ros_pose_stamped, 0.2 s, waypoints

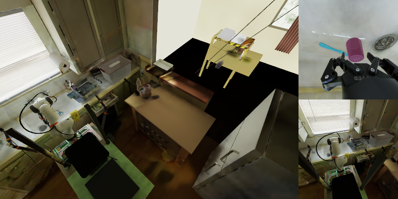R 617 71 -114, 42 9 -90, -21 98 1, 84. Camera -1226 -92 1649, 43 -48 -77, -74 -67 0
pose: {position: {x: 0.6167, y: 0.0709, z: -0.1145}, orientation: {x: -0.100, y: 0.970, z: 0.026, w: 0.220}}
gripper: {position: 0.0838}

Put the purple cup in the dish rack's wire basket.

pose: {position: {x: 0.6187, y: 0.0705, z: -0.1167}, orientation: {x: -0.097, y: 0.970, z: 0.021, w: 0.221}}
